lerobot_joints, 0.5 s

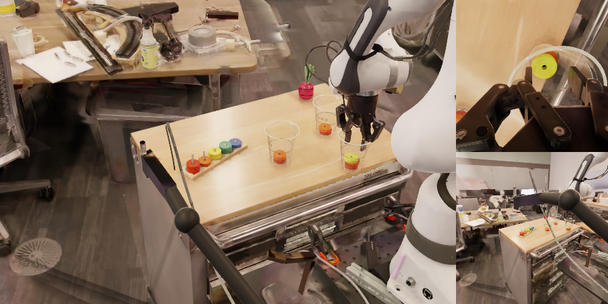R joints -23 15 5 -146 -7 160 -121, 428 -132 78, -1 0 -100, -93 -36 1, 47. Camera -492 669 913, 73 -34 -59, -42 -91 0
{"j1.pos": -22.6, "j2.pos": 15.0, "j3.pos": 4.7, "j4.pos": -145.5, "j5.pos": -6.6, "j6.pos": 159.9, "j7.pos": -121.1, "grip.pos": 54}

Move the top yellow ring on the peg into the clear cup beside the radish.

{"j1.pos": -23.4, "j2.pos": 2.9, "j3.pos": 6.2, "j4.pos": -147.1, "j5.pos": -1.0, "j6.pos": 147.2, "j7.pos": -124.8, "grip.pos": 56}
